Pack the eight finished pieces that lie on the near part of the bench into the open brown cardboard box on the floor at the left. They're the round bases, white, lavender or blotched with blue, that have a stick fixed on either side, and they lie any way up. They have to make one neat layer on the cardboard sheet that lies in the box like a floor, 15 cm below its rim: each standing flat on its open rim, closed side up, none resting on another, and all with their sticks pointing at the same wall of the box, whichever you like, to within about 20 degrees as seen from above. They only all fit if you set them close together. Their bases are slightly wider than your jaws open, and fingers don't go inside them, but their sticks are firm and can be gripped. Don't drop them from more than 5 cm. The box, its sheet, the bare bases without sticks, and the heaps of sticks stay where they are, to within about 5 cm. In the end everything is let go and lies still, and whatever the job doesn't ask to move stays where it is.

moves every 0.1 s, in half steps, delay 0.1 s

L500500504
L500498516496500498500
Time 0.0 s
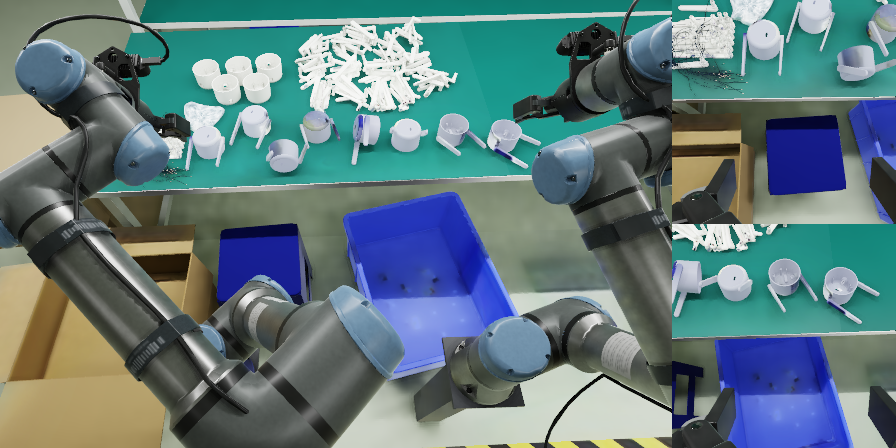C559 R593643400499585552600500502088 L410650395501588547600497503088

L500496536493498493500
L502496559489496489500
L505502581487496489500
L513508602485496488500
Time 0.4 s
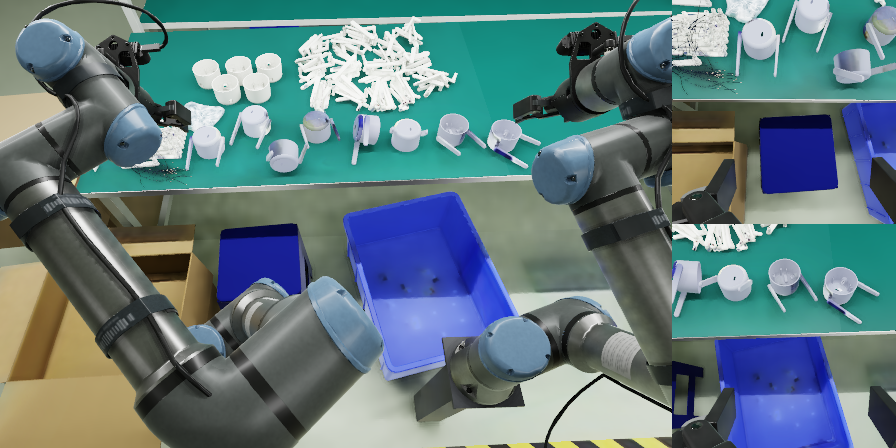C559 R593643400499585552600500502088 L410650404505591542600492505088

L525520625481496488500
L541536643477494487500
L561556660475492489500
L586574668475492493500
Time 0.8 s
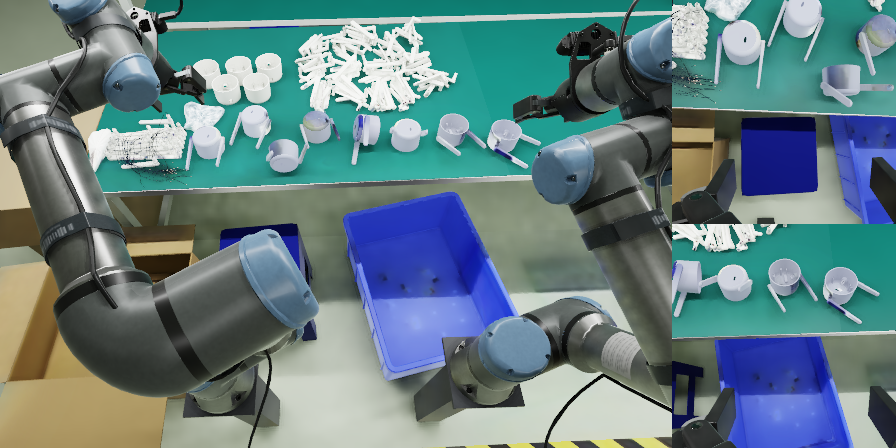C559 R593643400499585552600500502088 L417656429511595529598485510088

L612596671474492497500
L637616668476492501500
L660634656477492504500
L678646638479492506500
